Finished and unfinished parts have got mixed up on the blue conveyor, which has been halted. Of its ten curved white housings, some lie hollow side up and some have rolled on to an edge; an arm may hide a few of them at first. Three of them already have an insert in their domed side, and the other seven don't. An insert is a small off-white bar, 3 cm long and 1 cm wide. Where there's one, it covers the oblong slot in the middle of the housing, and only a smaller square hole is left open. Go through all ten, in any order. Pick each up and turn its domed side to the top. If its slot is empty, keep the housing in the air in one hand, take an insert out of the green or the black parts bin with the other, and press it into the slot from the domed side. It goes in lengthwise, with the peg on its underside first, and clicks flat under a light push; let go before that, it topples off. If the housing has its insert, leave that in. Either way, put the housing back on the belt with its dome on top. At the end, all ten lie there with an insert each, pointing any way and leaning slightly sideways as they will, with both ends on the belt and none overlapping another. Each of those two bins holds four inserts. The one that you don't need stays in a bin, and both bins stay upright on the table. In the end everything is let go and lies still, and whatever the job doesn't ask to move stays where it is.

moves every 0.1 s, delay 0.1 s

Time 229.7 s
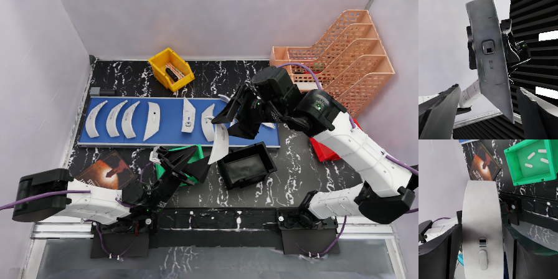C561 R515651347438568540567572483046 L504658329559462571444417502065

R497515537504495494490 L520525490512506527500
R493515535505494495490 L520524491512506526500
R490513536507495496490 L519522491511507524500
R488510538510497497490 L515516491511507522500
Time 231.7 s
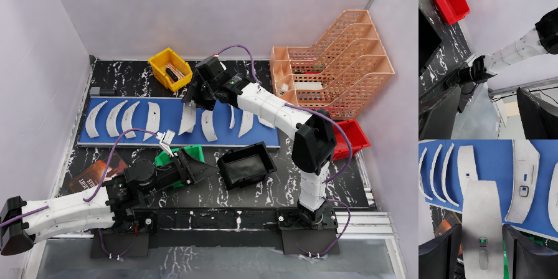C561 R490689393453570553583556499046 L511674325589503546521409465065

R467514531515502496490 L499500494510508517500
R468515531515502497490 L498502496510508517500
R469516531514502498490 L497501496511508517500
R473515529513502498490 L497502497510508516500
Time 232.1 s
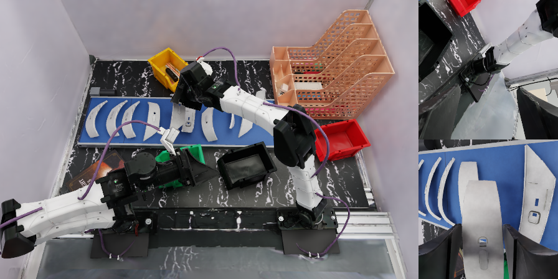C561 R481697399456568559585552504046 L511674324590511542530415457065

R475518527512502498490 L496503496510509518500
R476521524511502498490 L495503497511510519500
R483515518509502499490 L496500497510509516500
R488518514507502499490 L495501497510509517500
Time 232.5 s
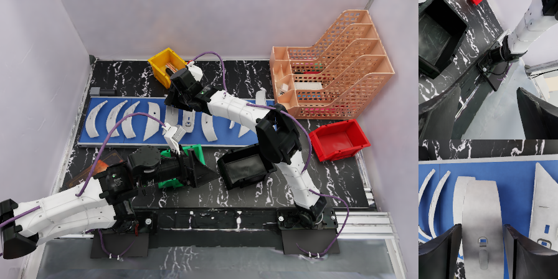C561 R473708406459564564587549507046 L510677324589525537543426447065

R492519511505502498490 L494503497511510519500
R494520511504501498490 L493503499512511521500
R496525508503501497490 L492502500513512522500
R497520506502501498490 L490505501512513523500
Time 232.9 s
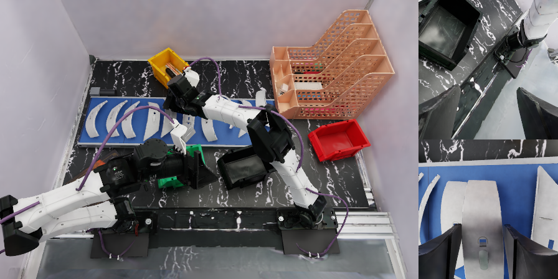C561 R471716408461564566588547507046 L509679324586539533551441438065

R497511506503501499490 L489507501512513524500
R497505505503501499490 L488507501512513523500
R498503504503501499490 L488505501512513523500
R499503503503501499490 L487505502512513523500
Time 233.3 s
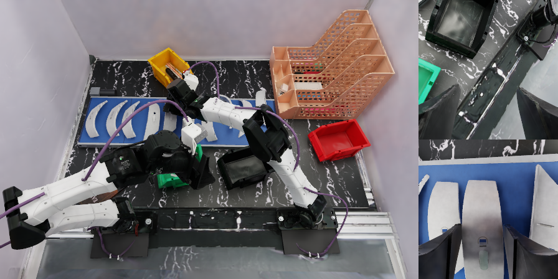C561 R471721409461565565588547506046 L507683325578556528555460427065

R499501503503501499490 L487505503512513523500
R499500503503501499490 L489502503510510517500
R500501503501500500490 L489501503509509516500
R500501503500500501490 L490500503509509516500
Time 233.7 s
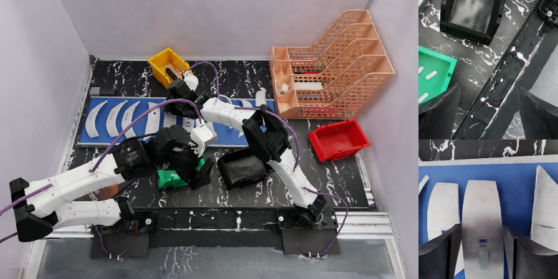C561 R471721409461564566588547506046 L504686326568569525553477418065

R500501503 L491498504509509514500
R500502503499500501514 L491497505509509515500
R500502502499500501513 L490498505509509515500
R501502502499500501513 L492496504508508513500
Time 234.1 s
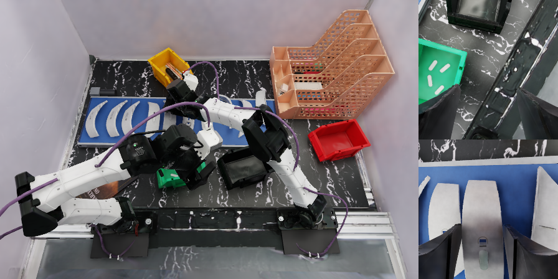C561 R470721409461564566588547507051 L502687327560577524548490413065

R500501502 L493496503506507511500
R500500502 L493495502505504507500
L495494502503502504500
L497493501503501501500
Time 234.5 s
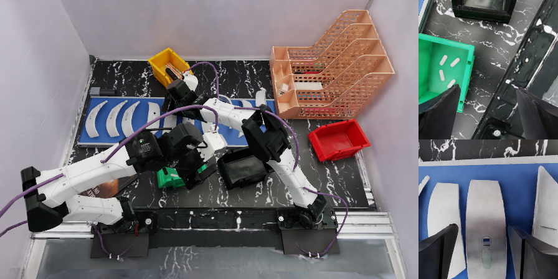C561 R470721409460564566588547507057 L500688328553581524544498410065

L499492501
L500491501
R500498501 L500491501
L500492500
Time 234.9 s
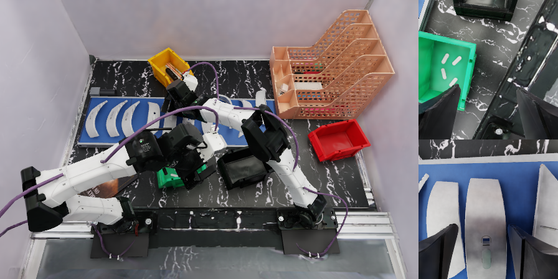C561 R470722409460565565588547507057 L500688328552582524543499410065

R500498501 L500494500
L500497500
hold
hold
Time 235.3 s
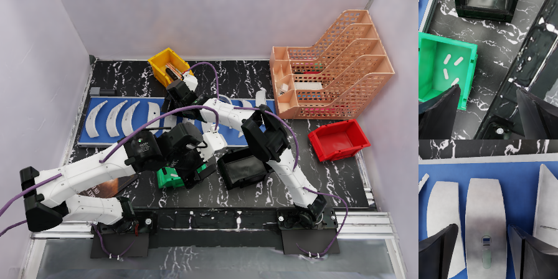C561 R470722409460564565588548507057 L500686328552581525543501410065

hold
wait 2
R501497500 L497502504500500501491
R502494500 L495505508500500501491
R504485500 L488512517500500503485
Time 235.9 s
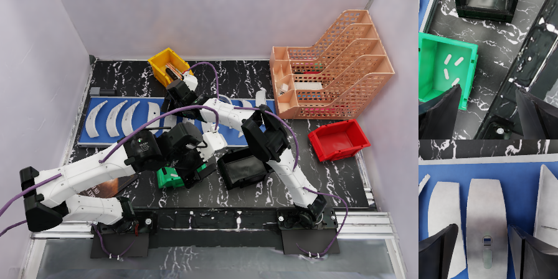C561 R470722409460564565588548507057 L500686329552581526543501410060

R506477500500499500500 L481520525500500505491
R511468500500498499500 L476527530500501506485
R515460499 L475533528499503507490
R518454498501498498500 L478531526499504505493
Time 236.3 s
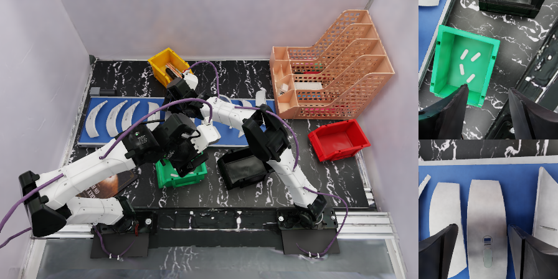C561 R471721409460566564588547506057 L493690337547583530546505412043

R525446497503497497500 L480532525499505504490
R532443495504497496500 L481535525499505504491
R534448495504497495500 L484534521499506503493
R543461492503498493500 L489533515498506502490
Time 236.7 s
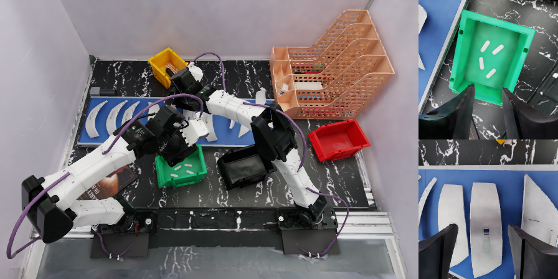C561 R476710410461565565588546507057 L485697346542585531547509412031

R549478490502499490500 L493529511498506501491
R554490487501499487500 L495528509498505500493
R555494489501499487500 L497526506498504500500
R556492491503499488500 L499523502497503499500
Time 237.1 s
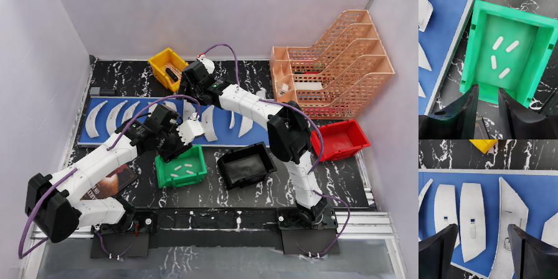C561 R488704409465567566591541507057 L481703351540586531544511411021

R557491492504499488500 L502520499497502499500
R542490494504498491500 L502517498497502498500
R540490495504498492500 L502515498496501499500
R542494494505498492500 L501514497496501499500
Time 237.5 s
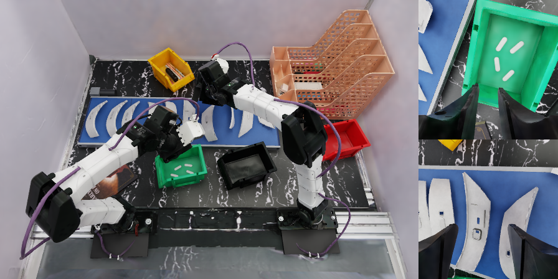C561 R502703408471569566594533507057 L481705352540586531543512410021

R551498491504498490500 L501512497496501499500
R540494494504498493500 L501512496496501499500
R538489496506498494500 L501512496496501499500
R538490494506498494500 L501511496496501499500
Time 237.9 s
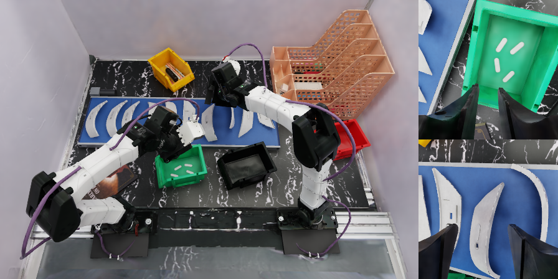C561 R515704407476571566596526507057 L481706352541586531542512410021

R547495490505498492500 L501508497497500499500
R535493492505497493500 L501503499
R538491494505498494500
R539492493505497493500
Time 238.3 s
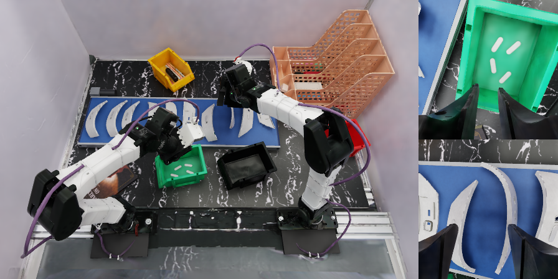C561 R526704406480570568598521507057 L481709351542587528542509410021

R547495489505497492500
R536494491504497494500
R536494491505497494500
R536495491505497493500
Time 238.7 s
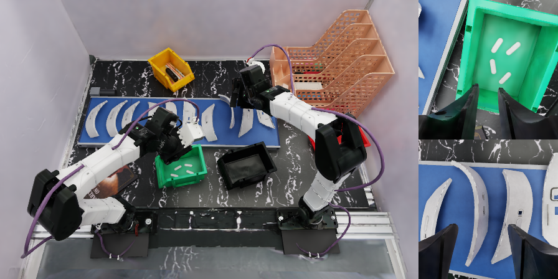C561 R537704404484570570598516507057 L481708351542586528542509410021

R544499487504497492500
R534497490503497493500
R534497492504497493500
R530501492504497493500
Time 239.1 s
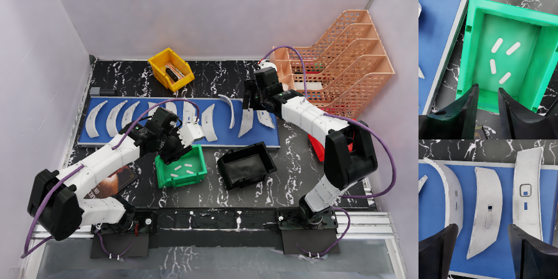C561 R549703403488569572599510507058 L481708351542586528542509410021

R532506489503497493500
R529504491503497494500
R525503495503497495500
R518503496503497496500
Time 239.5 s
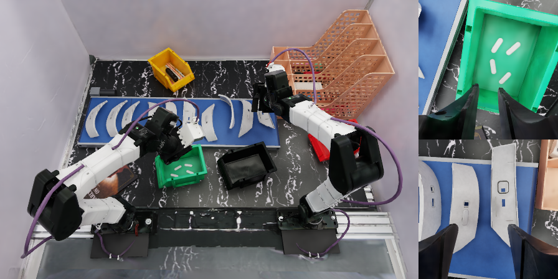C561 R559704402492568573600505507058 L481708351542586528542509410021

R513505495503497496500
R511505494502497496500
R510503495503497497500
R509501496503497497500
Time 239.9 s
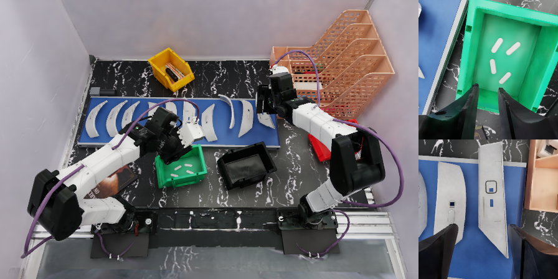C561 R562706402493568573600502507058 L481708351542586528542509410021

R507502496502498498500
R505504497502498498500
R504506497502498498500
R504506496
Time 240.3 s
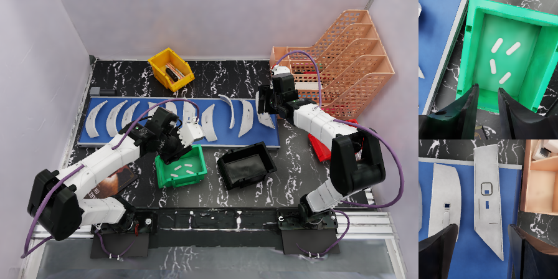C561 R564707403494566575600501508058 L481708351542586528542509410021

R504506495
R503504495
R503505494
R503505494
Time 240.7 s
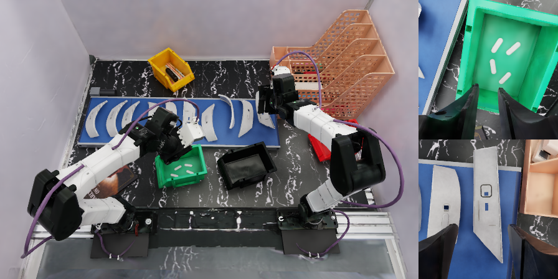C561 R564707403494565575600500508058 L481708351542586528542509410021

R503505493
R503503494
R502499497
R501496499
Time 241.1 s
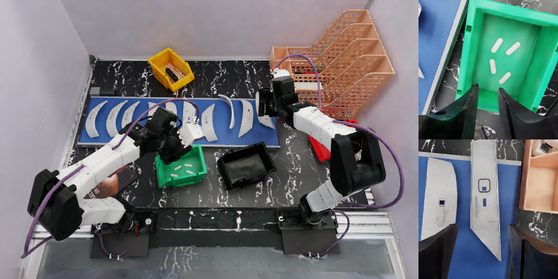C561 R565709401494567574600499509058 L481708351542586528542508410021

R500496500
hold
hold
hold
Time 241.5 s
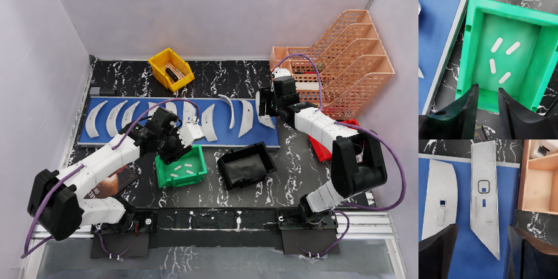C561 R565708401494565575600499510058 L481709351542587528542508410021

hold
R499507502499499501509 L499506500500502502500
R498512505499498501509 L499512501500503505500
R498525511499497501512 L498526501498505508500
R498536515498497500506 L498538501497505510500
R498535513497497500505 L500533501498506508500
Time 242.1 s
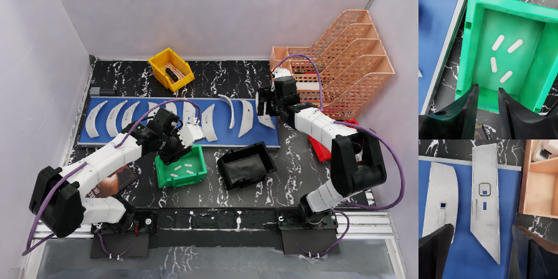C561 R565710403492565576599500511069 L480712351538589526542508410021

R498533512 L502529503500505505500
R497525513 L506522505503505501500
R497523514 L507522505503505500500
R498524511 L506522503502505500500
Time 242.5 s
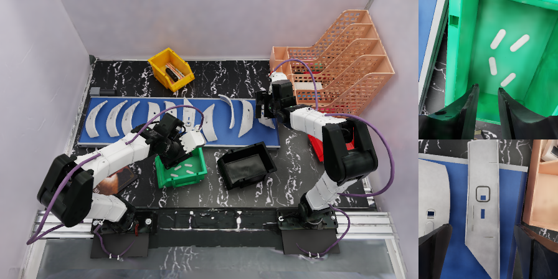C561 R565718406491566574599500512072 L479721351532592522541507409021

R499520508 L507518504503504500500
R499516507 L507515504503504499500
R499515505 L507512503503503499500
R500516504 L506511503502503499500
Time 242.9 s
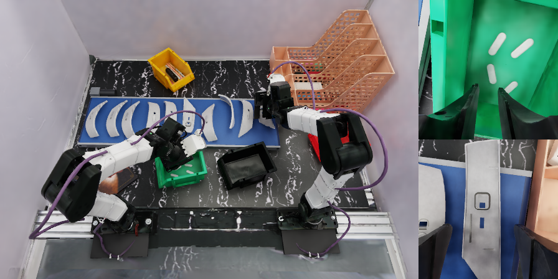C561 R565722409490565575599501513072 L479727351532592521540507409021

R500514502 L506508502502503499500
R500514501498501499500 L507508501501503498500
R500513501499502499500 L507509499500502497500
R500514501498503499500 L507509498499502497500
